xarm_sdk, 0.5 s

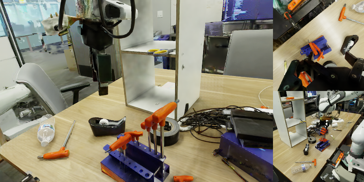R 404 -16 301, -8 11 -99, 57 82 5, 83. Camera 123 -337 473, 74 53 -41, 56 -83 -8
arm.set_servo_cartesian([403.5, -15.9, 300.6, 177.2, -7.2, 145.8])
arm.set_gripper_position(850)

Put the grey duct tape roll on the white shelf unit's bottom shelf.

arm.set_servo_cartesian([506.5, -32.1, 210.9, 192.7, 7.4, 116.4])
